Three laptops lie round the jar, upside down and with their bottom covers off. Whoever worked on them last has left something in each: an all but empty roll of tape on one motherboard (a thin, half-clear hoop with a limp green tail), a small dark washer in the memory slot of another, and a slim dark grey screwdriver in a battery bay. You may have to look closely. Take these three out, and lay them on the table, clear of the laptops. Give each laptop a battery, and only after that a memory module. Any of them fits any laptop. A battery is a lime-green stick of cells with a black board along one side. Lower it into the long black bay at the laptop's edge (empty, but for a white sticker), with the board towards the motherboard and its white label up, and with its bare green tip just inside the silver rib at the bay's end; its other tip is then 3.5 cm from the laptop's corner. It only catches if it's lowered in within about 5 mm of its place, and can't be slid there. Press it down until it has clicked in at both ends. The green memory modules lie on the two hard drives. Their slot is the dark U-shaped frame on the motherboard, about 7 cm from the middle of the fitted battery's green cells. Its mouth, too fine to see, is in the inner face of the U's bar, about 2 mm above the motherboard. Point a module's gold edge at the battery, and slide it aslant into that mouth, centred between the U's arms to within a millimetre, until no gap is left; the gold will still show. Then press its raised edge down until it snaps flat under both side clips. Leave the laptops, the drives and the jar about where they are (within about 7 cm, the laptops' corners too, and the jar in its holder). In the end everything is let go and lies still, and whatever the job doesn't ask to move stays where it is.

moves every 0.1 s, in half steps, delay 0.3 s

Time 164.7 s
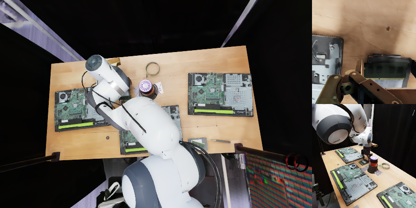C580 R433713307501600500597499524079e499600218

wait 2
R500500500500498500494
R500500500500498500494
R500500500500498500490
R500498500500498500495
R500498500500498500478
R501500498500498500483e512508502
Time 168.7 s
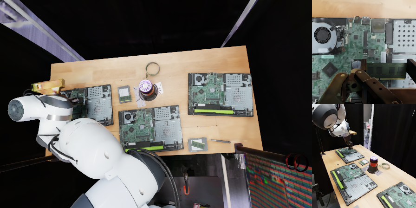C580 R374695286498596529599498513067e473591210

R471534509510502503490
R476538503507500504490
R481534497506500505490
R485524495506500505490
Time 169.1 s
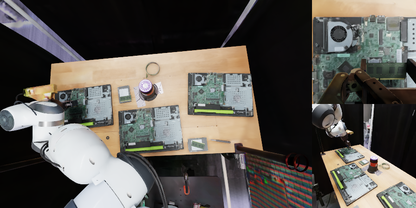C580 R367696284498594534599498511067e468593208

R488516498505498504490e485496490
R491508498506498502490
R494504495
R493502489
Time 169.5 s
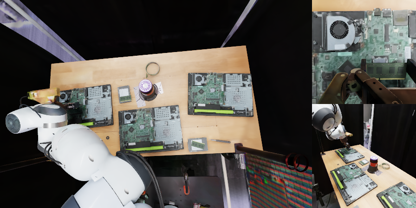C580 R366702282498594535599498511067e466596208

R496500489
R498500490
R499498492
R501496493
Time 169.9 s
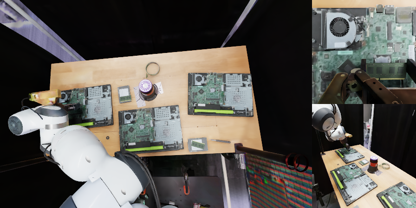C580 R365704282498593536599498511067e464596208

R500494494
R500492497
R500490497
R498490499
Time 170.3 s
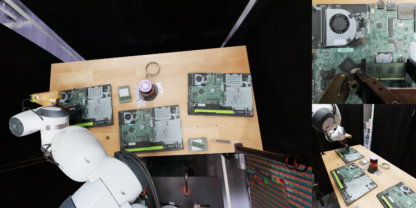C580 R365706281498593536599498511067e464596208

R498490499
R501490498
R504488498
R505488497
R505492497
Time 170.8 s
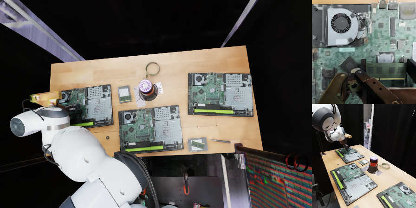C580 R365706281497593536599499511067e464596208

R503496497
R501502496
R498504496
R497506497
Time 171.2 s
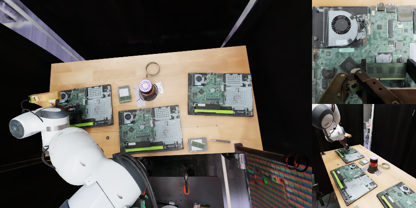C580 R365704281497592538599499512067e464594207

R498504499
hold
hold
hold
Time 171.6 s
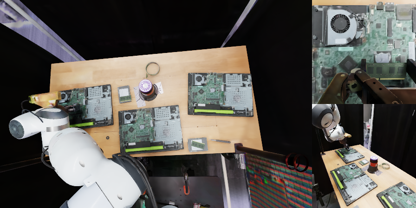C580 R365704280497593538599498511067e464594207

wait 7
R498504499
R498508496
R498510493
R499512492
R499510492
R499508492
R499506492
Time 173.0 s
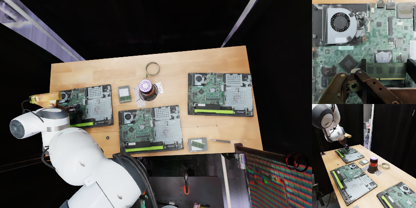C580 R365705280497593537599499511067e464594207

R501506493
R500504494
R501504496
hold
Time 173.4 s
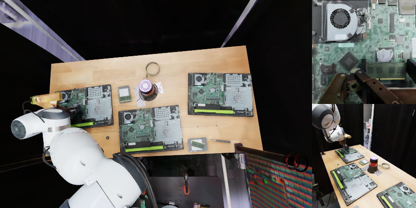C580 R365706279497593536599499512067e464594207

hold
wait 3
R501500498
hold
R501498498
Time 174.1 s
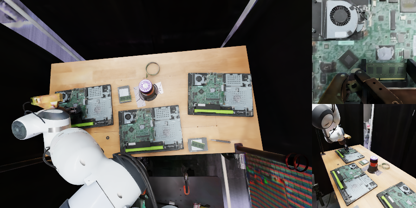C580 R365707278497593536599499512067e464595207

R501496498
R503496497
R503498497
R504498495
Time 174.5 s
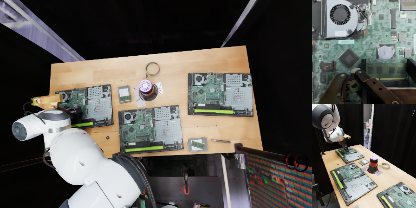C580 R365707277497593537599499511067e463595207

R504498495
R504498493
R504498493
R505498491
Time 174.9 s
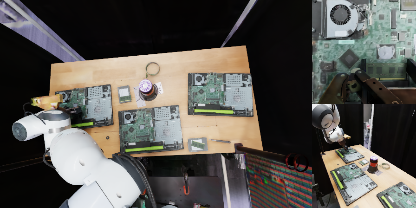C580 R365708277497593537599499511067e463595207

R505498491
R505498491
R505498491
R505498491
R505498491
R504498493
R504496495
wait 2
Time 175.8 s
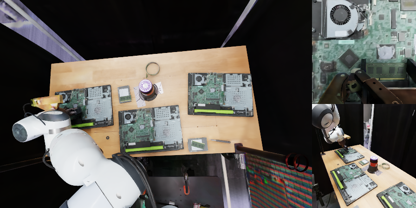C580 R365708277497593537599499511067e464594207

hold
hold
hold
hold
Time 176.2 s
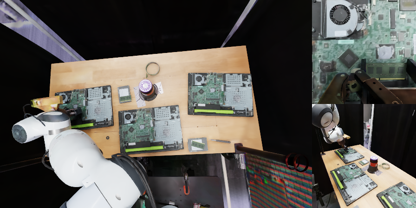C580 R365707276497593537599499511067e464593206

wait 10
R498498499
hold
R498496496
R500498494
R500498494
R501500493
R501500490
R501502490
R502502488
R501502490
R502500491
R501500493
R501500493
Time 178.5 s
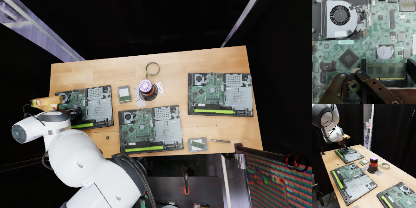C580 R366707276497593537599499511067e464593206

R501498493
R501498496
hold
hold
hold
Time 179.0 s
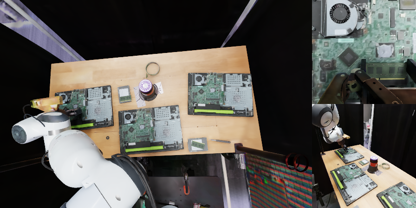C580 R366707275497593537599499512067e464593206

hold
hold
hold
hold
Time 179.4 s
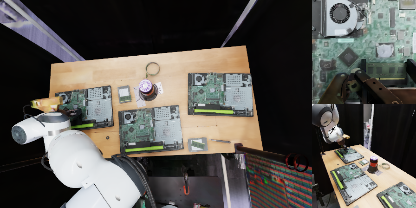C580 R366707275497593537599499511067e464592206

R500500500
hold
R500500497
hold
R501502496
R500502494
R500502497
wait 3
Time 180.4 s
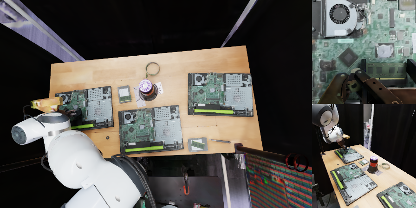C580 R366707274497593537599499511067e464592206

R500502497
R500502497
R500502494
R501502496
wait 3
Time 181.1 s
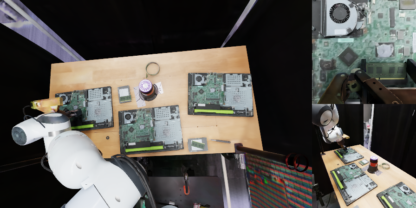C580 R366707274497593537599499511067e464592206

hold
hold
R500500500500500500514
R500500500499500502510
R500500500499500502510
